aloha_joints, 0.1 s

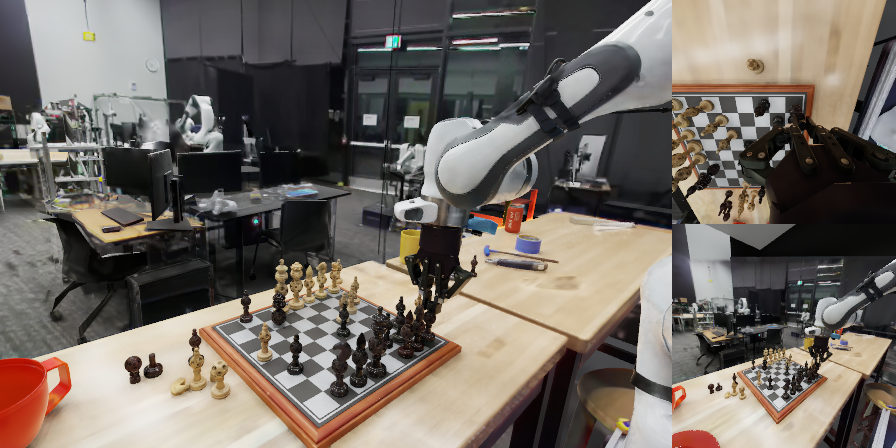R joints 22 -25 -39 -154 -20 133 -91, 374 -103 102, 0 1 -100, -100 0 0, 17. Camera 28 472 418, 72 -65 -25, -66 -75 5
[0.387, -0.438, -0.686, -2.688, -0.352, 2.316, -1.580, 0.20]

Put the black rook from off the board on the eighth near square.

[0.395, -0.404, -0.701, -2.669, -0.345, 2.329, -1.593, 0.00]
